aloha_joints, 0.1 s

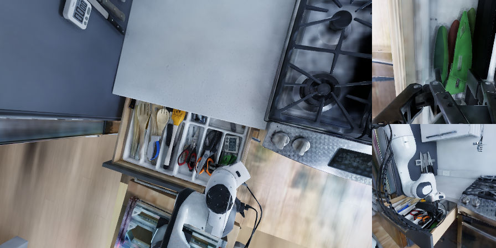R joints -13 17 -7 -151 -24 173 -2, 400 -140 -101, 1 -12 -99, -8 99 -12, 39. Camera 580 -33 663, -7 18 -98, 31 -93 -19
[-0.234, 0.305, -0.116, -2.639, -0.422, 3.014, -0.027, 0.45]

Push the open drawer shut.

[-0.336, 0.028, 0.011, -2.686, -0.217, 2.726, -0.229, 0.44]
